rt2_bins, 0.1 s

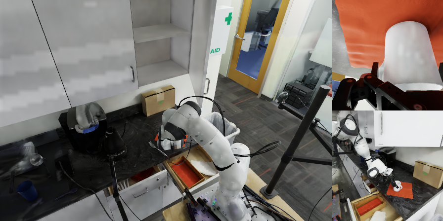R 641 -47 257, 55 -38 -74, 57 82 0, 88. Camera -352 551 1360, 71 -36 -61, -46 -89 0

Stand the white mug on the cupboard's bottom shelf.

0 128 128 128 128 128 128 0
